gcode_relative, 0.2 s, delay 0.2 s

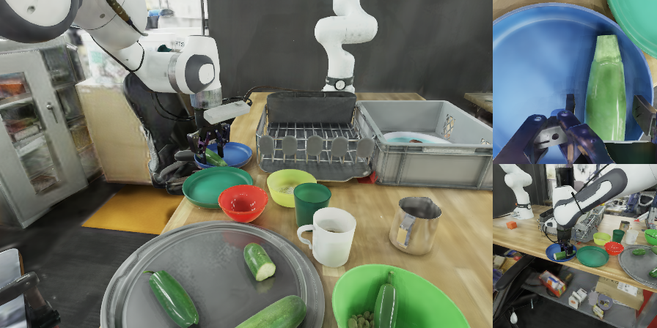R 691 332 23, -1 -2 -100, -100 -7 1, 61. Camera 291 -353 408, 54 70 -46, 77 -63 -5

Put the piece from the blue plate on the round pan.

G91 G1 X0.0 Y0.0 Z0.0 A0.0 B0.0 C0.0 S60.5
